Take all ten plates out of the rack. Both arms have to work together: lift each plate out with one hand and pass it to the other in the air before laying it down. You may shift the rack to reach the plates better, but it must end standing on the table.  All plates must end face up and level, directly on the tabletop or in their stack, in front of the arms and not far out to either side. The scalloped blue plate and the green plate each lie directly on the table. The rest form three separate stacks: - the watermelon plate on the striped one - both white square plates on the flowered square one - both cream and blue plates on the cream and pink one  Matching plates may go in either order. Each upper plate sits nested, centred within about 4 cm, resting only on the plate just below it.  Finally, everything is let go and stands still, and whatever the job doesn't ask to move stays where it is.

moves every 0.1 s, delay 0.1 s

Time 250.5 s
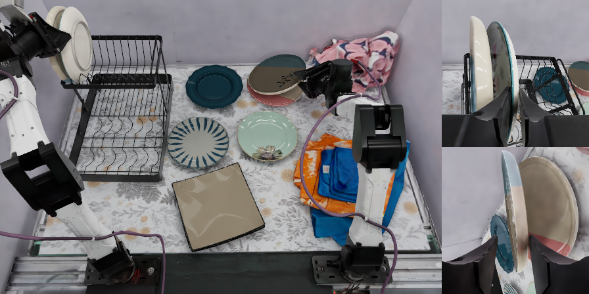C559 R561718451473543586538587468039 L395648428528519594591465480009

R506563463471502488500 L504466493505501501492
R510560462474501490500 L505460492507501502492
R512552463478501492500 L506453492508501502492
R513546463480501493500 L508445492510501502492
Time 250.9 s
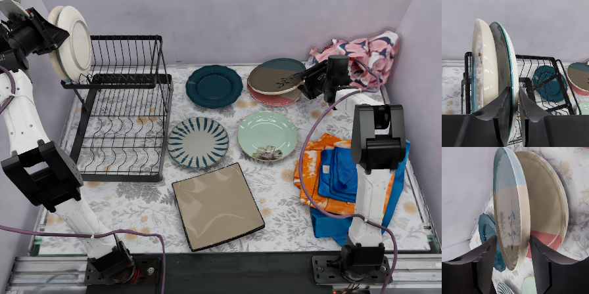C559 R561720448476554581543581459040 L395646428527522594591463482009

R515535461482501494500 L509441492511501502492
R518529458482501494500 L509443491511500502492
R520526458481501494500 L509449492511500502492
R519528460480500494500 L507458492510500502492
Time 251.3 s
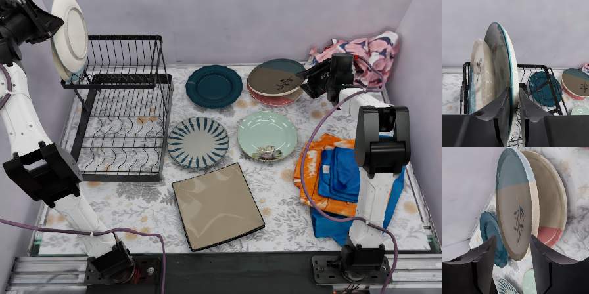C559 R563713446478552583544581461040 L396636428527518595591463481009

R514544458476500495500 L506464493509500502492
R510566460472499495500 L505468493508501502492
R507578462471500495500 L504469494509501503492
R506580464471500495500 L505471494509501504492
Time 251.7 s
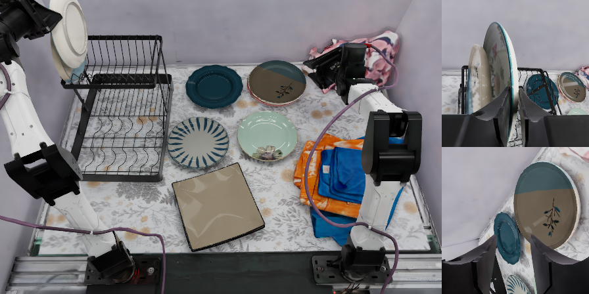C559 R566702445478547586544583466040 L396633428526517595591462482009

R506578465472500496500 L505471493509501504492
R505578465472500496500 L505471493509501504492
R505577466473500496500 L505471494509501504492
R505575467473500496500 L505471494509501504492
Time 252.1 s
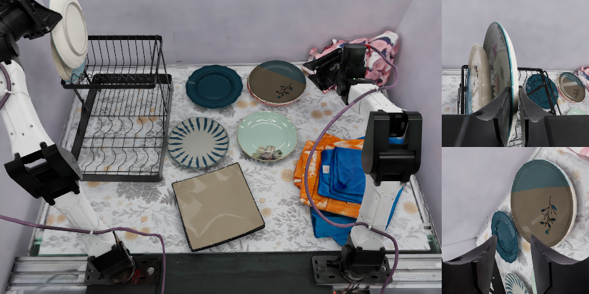C559 R566704444478549584545582464040 L396632428526518595591461482009

R505566471476501497500 L504473494509501504492
R506548475480501498500 L504476495508501503492
R506531479484501499500 L504479495506501503492
R506515483489501499500 L505482494505501502492
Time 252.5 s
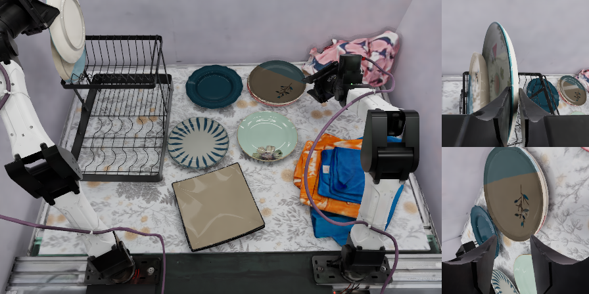C559 R567716438479561576548575454040 L396629428526514596591464480009

R505504487492501500500 L505483494504501501492
R503499489494501500500 L504490496
R502495489494501500500 L504492496
R502490489495501500500 L503492496
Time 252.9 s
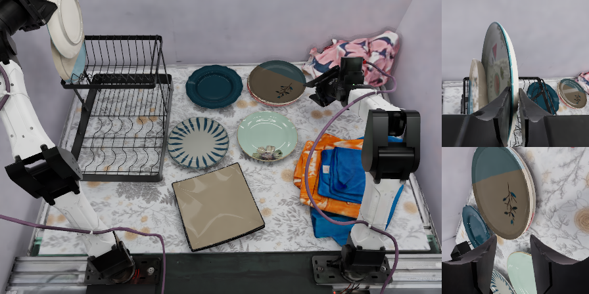C559 R569718436480565574548572450040 L397624427526510596592466479009

R502489490496501501500 L502499498
R502487492 L501506500
R501485494 L500512502496500498492
R500485494 L499515503495500498492
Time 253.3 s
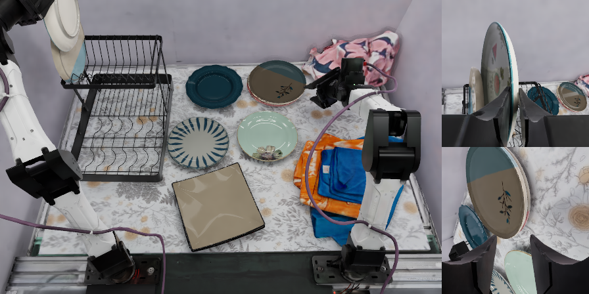C559 R569720435480567572548571448040 L398619425526506596592469477009

R499485494 L499515503495500498492
R498485495 L498515503495500498492
R498486498 L498515503496500498492
R499491500 L498513503496500498492
